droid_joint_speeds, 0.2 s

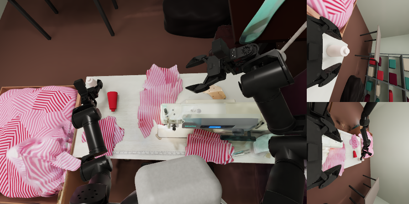R joints -55 -33 28 -105 -15 57 80, 499 -43 396, 4 82 -57, 100 -5 0, 92. L joints -26 17 19 -67 7 31 -1, 646 537 93, 82 32 -48, 36 -93 0, 92. Camera 150 -9 1072, 34 13 -93, 3 -99 -13

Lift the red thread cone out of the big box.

[0.00, 0.00, 0.00, 0.00, 0.00, 0.00, 0.00, 0.01, 0.37, -0.08, 0.10, -0.84, 0.07, 0.48, 0.06, 0.01]
